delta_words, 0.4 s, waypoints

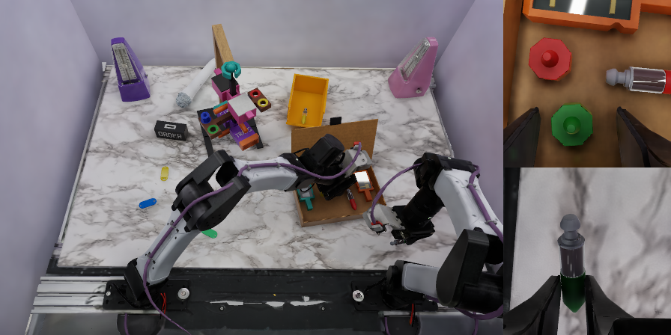R 395 866 299, -21 95 -25, -23 20 95, 13. L 258 913 472, 74 63 22, 29 -2 -96, 44. Camera 936, 1 87 50, 100 -1 0

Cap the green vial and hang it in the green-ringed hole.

R right 0 tipaway 0 close 13 L right 1 up 1 tipaway 0 close 3
